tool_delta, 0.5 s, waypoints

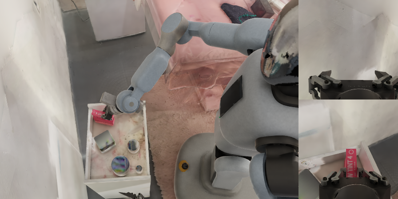R -235 1132 516, -51 84 19, 24 -7 97, 26. L -117 825 58, -88 29 38, 40 -1 92, 103. Camera 1224, 0 88 47, 100 0 0

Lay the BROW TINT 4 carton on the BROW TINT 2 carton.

R499501504500500500489
